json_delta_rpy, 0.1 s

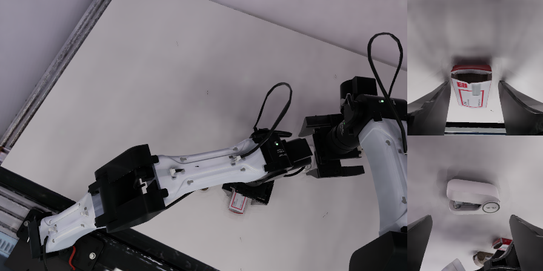R 421 -156 54, 0 -4 -100, -88 -48 2, 92. L 270 -42 13, -2 2 -100, 6 -100 -2, 53. Camera 143 11 759, 29 12 -95, 40 -92 1

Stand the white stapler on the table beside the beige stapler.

{"right": {"position": {"x": -1.1, "y": 1.0, "z": -3.5}, "rotation": {"roll": 2.3, "pitch": 1.1, "yaw": 0.3}, "grip": 0.93}, "left": {"position": {"x": 0.3, "y": -0.3, "z": 9.5}}}
